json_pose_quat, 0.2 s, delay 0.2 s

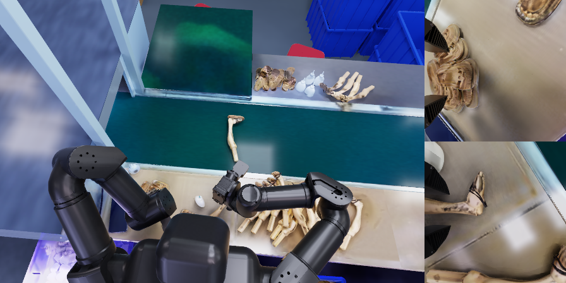R 293 -76 72, 0 0 -100, -51 -86 0, 40. L 283 216 64, 30 30 -90, -61 79 6, 57. Camera -5 -37 1158, 47 2 -88, 8 -100 2
{"right": {"position": [0.293, -0.076, 0.072], "rotation": [0.000, -0.964, 0.266, 0.001], "gripper": 0.040}, "left": {"position": [0.283, 0.216, 0.064], "rotation": [0.197, -0.312, 0.925, 0.097], "gripper": 0.057}}

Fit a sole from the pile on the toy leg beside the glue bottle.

{"right": {"position": [0.291, -0.070, 0.071], "rotation": [0.001, -0.963, 0.271, 0.001], "gripper": 0.039}, "left": {"rotation": [0.197, -0.312, 0.924, 0.097]}}
